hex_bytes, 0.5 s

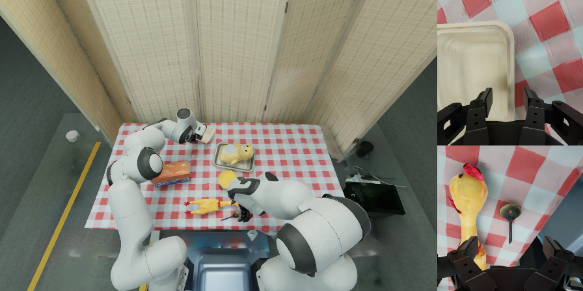R 86 1126 350, -40 91 -14, 34 0 -94, 85. L -144 1153 833, 10 97 24, -38 26 -89, 40. Camera 1198, 0 83 56, 100 0 0

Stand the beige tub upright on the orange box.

8008008008008008000008048058027FD81B806FEA
